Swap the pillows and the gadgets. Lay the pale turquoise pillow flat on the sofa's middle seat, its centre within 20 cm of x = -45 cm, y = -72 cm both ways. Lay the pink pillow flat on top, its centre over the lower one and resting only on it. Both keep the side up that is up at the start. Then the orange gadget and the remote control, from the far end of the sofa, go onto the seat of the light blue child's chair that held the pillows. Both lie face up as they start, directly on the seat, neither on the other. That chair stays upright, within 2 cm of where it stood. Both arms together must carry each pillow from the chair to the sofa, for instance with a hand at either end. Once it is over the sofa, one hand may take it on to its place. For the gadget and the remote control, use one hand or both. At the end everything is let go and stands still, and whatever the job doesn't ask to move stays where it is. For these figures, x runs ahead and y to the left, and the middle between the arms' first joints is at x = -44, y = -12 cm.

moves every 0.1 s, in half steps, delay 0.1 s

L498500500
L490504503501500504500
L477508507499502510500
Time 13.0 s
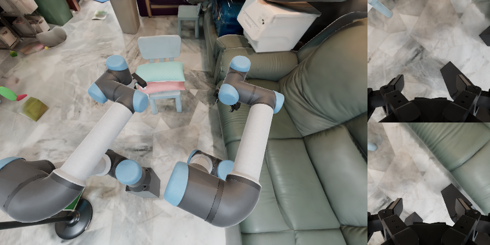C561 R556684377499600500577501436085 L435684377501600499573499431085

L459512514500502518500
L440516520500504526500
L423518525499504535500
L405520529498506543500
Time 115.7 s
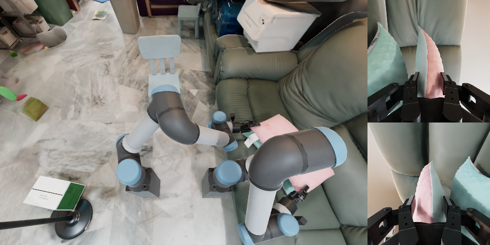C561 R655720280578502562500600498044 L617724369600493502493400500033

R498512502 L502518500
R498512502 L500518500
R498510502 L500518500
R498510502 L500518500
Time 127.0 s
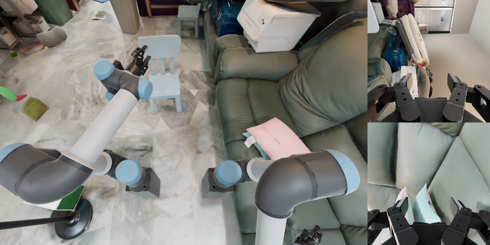C561 R656732232572538558480592465068 L455634426541490590498401489058

R457516276447526538500
R457506288452528535500
R460496312458528530500
R464492341465526523500
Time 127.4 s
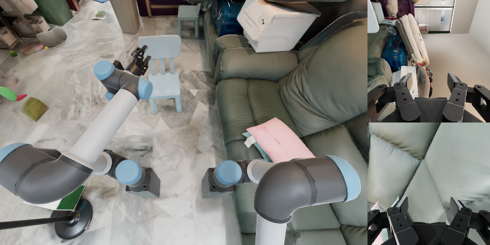C561 R651734206569560540462577450068 L455634426541490590498401489058

R474490382474520516500
R481492424483514510500
R490494455491508505500
R494498475494504503500
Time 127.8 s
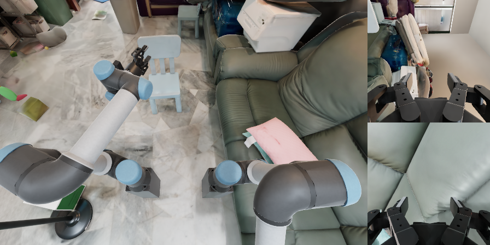C561 R648734191567569526451568445068 L455634426541490590498401489058

R496498486
R499500492
R499500494
hold
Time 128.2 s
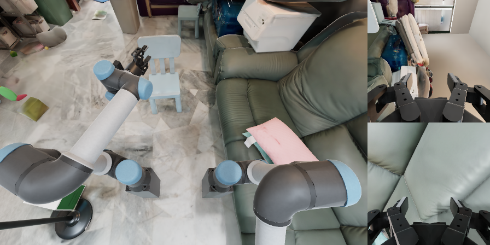C561 R647733189567570524450566444068 L455634426541490590498401489058

hold
R499502494498500502500
R495512480495502507500
R490524457488504514500
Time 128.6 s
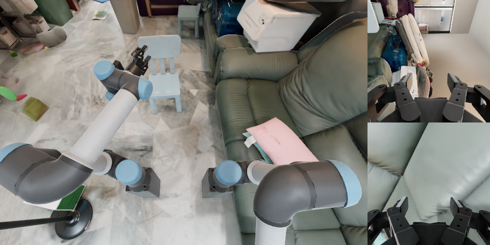C561 R647733188566571524450566444068 L455634426541490590498401489058

R486540427479508521500
R480552396470512528500
R475558364461518536500
R472558338451524539500
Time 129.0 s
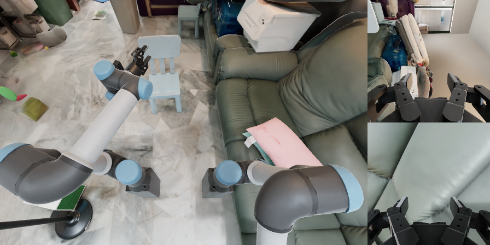C561 R645738180561577516443557441068 L455634426541490590498401489058

R469552317445532540500
R467540305439540539500
R466526299436546533500
R467510303435550527500
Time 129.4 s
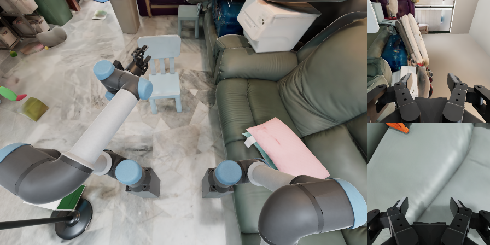C561 R641744159548588491428533439068 L455634426541490590498401489058

R468494315436550521500
R471482334439548514500
R475474360445544510500
R479472392454538506500
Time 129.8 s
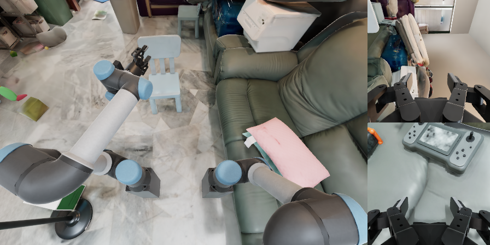C561 R637745136534585460414510449068 L455634426541490590498401489058

R485476423466528503500
R491484453478518501500
R497492476488510500500
R501496490494506501500
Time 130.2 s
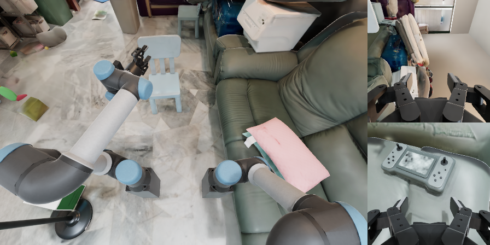C561 R635742125526578443408501460068 L455634426541490590498401489058

hold
hold
hold
hold
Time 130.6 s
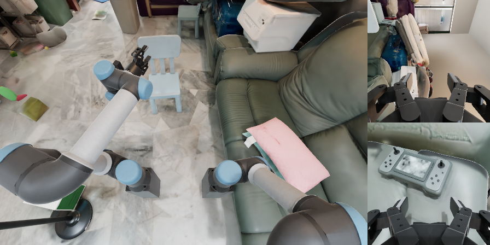C561 R634741124524577441407500462068 L455634426541490590498401489058

hold
hold
hold
hold
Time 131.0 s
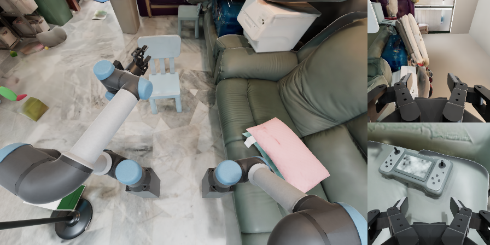C561 R635741124524577441407500462068 L455634426541490590498401489058

hold
R498502488498500500466
R501502476498500502466
R501500464497500505466
R502500455497500505490
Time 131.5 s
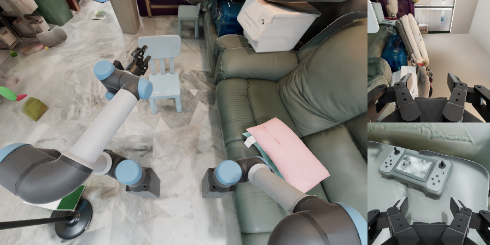C561 R635741123524577440407499462063 L455634426541490590498401489058

R501500451495500507477
R501500451495500507493
R501500449495500507500
R501500462
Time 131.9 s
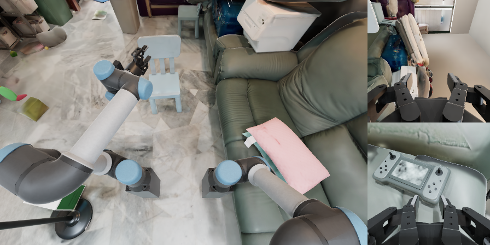C561 R635741117522576439407497462035 L455634426541490590498401489058

R503500461
R502500459497500505500
R502500455497500506500
R504500453495500507500
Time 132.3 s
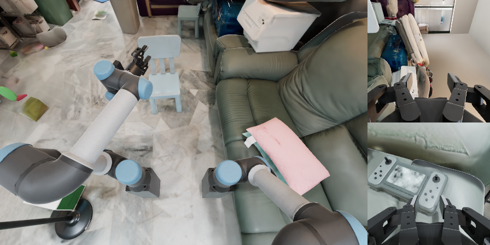C561 R636741113521576438407494462035 L455634426541490590498401489058

R503500451495500507500
R504500453495500507500
R502500455497500506500
R503500461497500505500
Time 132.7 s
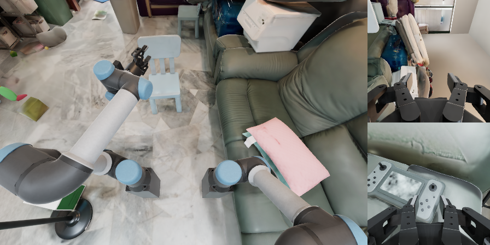C561 R636741107519575436408491463035 L455634426541490590498401489058

R503504465
R504508469
R504512473
R505514475
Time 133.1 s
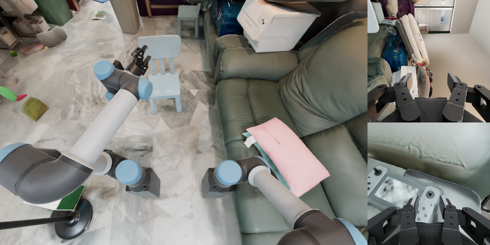C561 R636742103518574436408490463035 L455634426541490590498401489058

R505514479
R503514481
R504512483
R504512483
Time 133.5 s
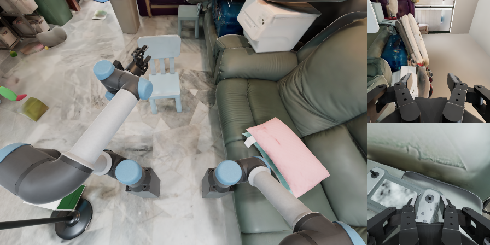C561 R637743100517574435408489463035 L455634426541490590498401489058

R502510486
R502510488
R502508488
R503508490
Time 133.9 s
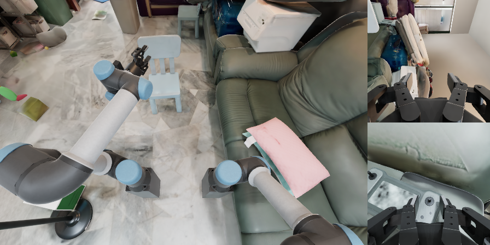C561 R637745098517574435408489463035 L455634426541490590498401489058

R503506490
R503506492
R501506492
R501506492
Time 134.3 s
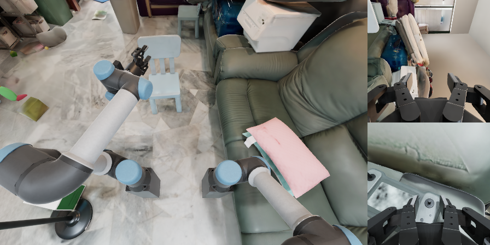C561 R638745097517574435408489463035 L455634426541490590498401489058

R501506492
R501506492
R501506492
R501506492
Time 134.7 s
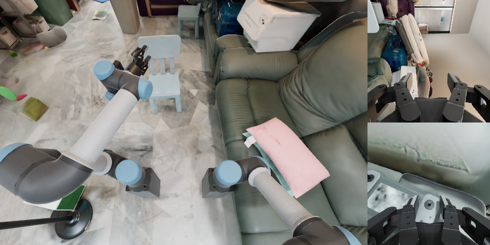C561 R638746096517574435408489463035 L455634426541490590498401489058

R501506492
R501504494
R501504494
R501504494
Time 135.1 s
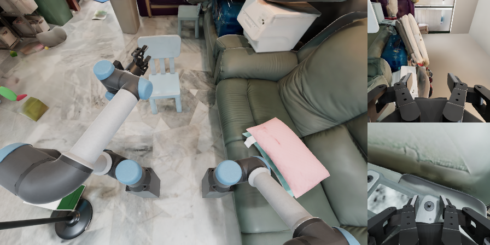C561 R638747096517574435408489463035 L455634426541490590498401489058

R501502496
hold
hold
hold
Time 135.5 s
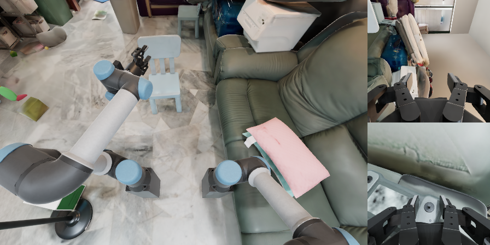C561 R638747095517574435408489463035 L455634426541490590498401489058

hold
R500502500500500500465
R500500500500500500465
R500500500500500500465
hold
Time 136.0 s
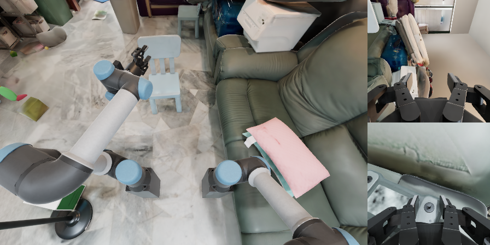C561 R638747095517574435408489463030 L455634426541490590498401489058

R500500500500500500475
R500500500500500500491
R500500500500500500494
R500500500500500500494
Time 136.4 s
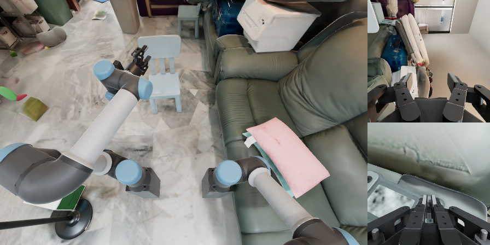C561 R638747095517574436408489463006 L455634426541490590498401489058

R500500500500500500494
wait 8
R498488502
R499476504
R499466508
R497454508
R497446510
R499440510
R499436510
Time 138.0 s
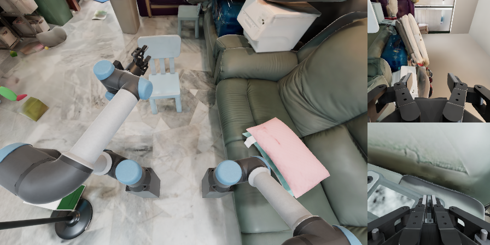C561 R638744096517575436408489463006 L455634426541490590498401489058

R499440508
R498440512
R496442517
R497442523
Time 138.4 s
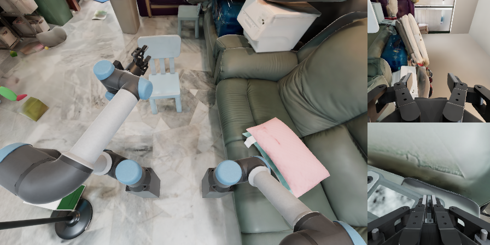C561 R638739097517575436408489463006 L455634426541490590498401489058

R495444525
R496444527
R496444529
R496444529
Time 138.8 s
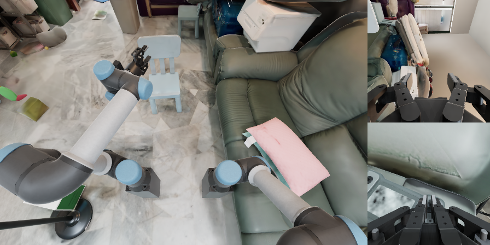C561 R637734100517575436408489463006 L455634426541490590498401489058

R496444529
R497454521
R498464514
R499474508
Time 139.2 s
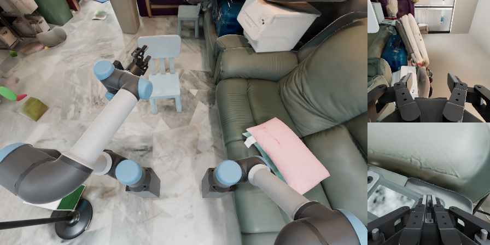C561 R637729103517575436408489463006 L455634426541490590498401489058

R499480504
R500482502
R500484502
R500488500
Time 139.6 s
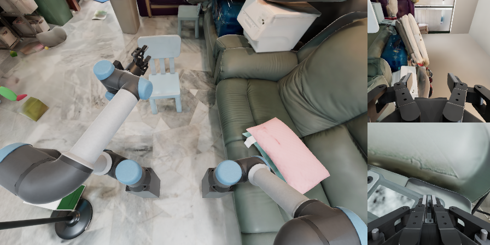C561 R637728104517575436408489463006 L455634426541490590498401489058

R500494500
hold
hold
hold
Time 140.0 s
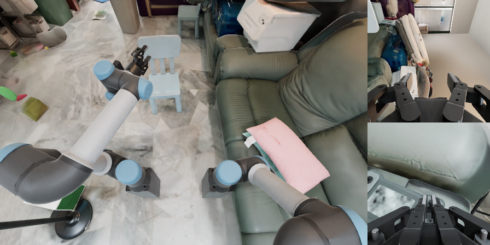C561 R637726104517574435408489463006 L455634426541490590498401489058

hold
R509494509500498502494
R534474540503490504494
R571442589505476505494
R612404650505462509494
R645372718508446511494
R621392689505454509494
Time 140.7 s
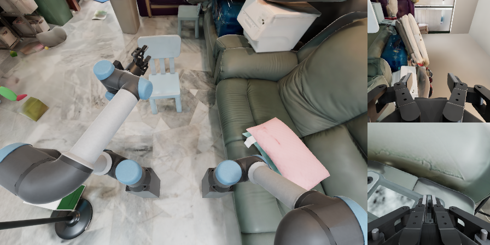C561 R644720113521576438411488456006 L455634426541490590498401489058

R630380740508444511494
R592414685505456509494
R600402743506446511494
R573426690505458509494
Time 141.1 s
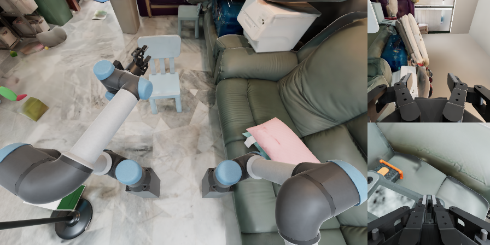C561 R659706138530578445423486438006 L455634426541490590498401489058

R578414756505446509494
R556436700505458507494
R556430763505444509494
R538450705503456508494
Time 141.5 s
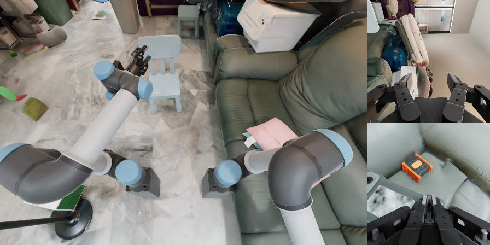C561 R668696165537580453437484424006 L455634426541490590498401489058

R534446760503446510494
R522462701503458508494
R514464744503450508494
R500470766503446508494
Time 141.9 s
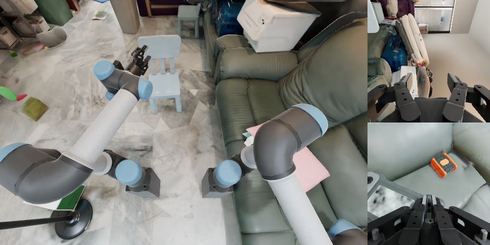C561 R673689192543582462455483412006 L455634426541490590498401489058

R496478717503456506494
R486484720503454506494
R480492695503458506494
R481498658503466506494
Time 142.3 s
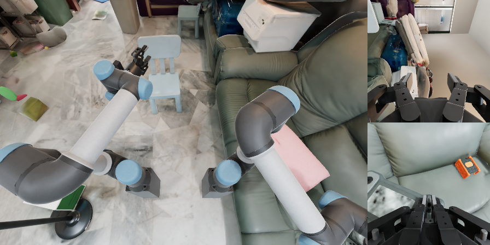C561 R673686220547583472473483405006 L455634426541490590498401489058

R485500611503476504494
R491502568502486502494
R495504537502492502494
R497504519
